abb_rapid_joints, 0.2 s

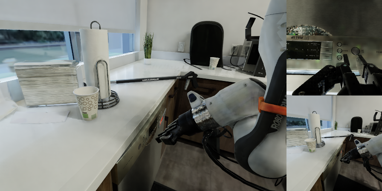R joints 11 30 1 -151 11 224 -1, 552 72 -42, 69 2 -72, -4 100 -1, 18. Camera 416 469 309, 44 -80 -40, -87 -49 3
MoveAbsJ [11.4,29.9,1.0,-150.6,10.8,224.0,-1.4], vmax, fine, tool0;
g_MoveTo 17.5;

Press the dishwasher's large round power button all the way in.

MoveAbsJ [13.8,41.5,1.3,-139.3,13.3,225.6,-0.8], vmax, fine, tool0;
g_MoveTo 0.2;
